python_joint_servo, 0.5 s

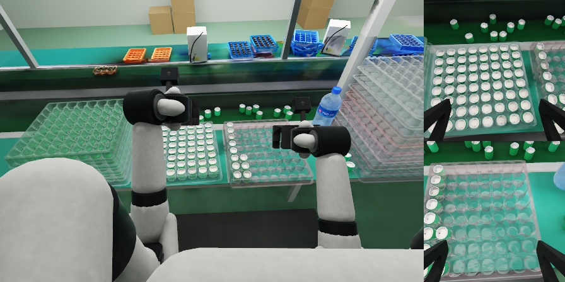R joints 14 1 -6 -137 -7 75 0, 545 -171 206, 75 -1 -66, 0 -100 1, 89. L joints 3 1 0 -142 19 90 19, 546 173 296, 75 0 -66, 0 -100 0, 89. Torso joints 704. Base. Camera 66 60 673, 70 2 -71, 1 -100 -2
right.servo_j([0.248, 0.011, -0.100, -2.399, -0.113, 1.316, -0.006])
right.gripper.move(0.089)
left.servo_j([0.059, 0.015, -0.008, -2.481, 0.337, 1.565, 0.339])
left.gripper.move(0.089)
torso.move(0.704)
base.move(0.000, 0.000, 0.000)

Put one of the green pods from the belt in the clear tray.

base.move(0.025, 0.004, 0.000)
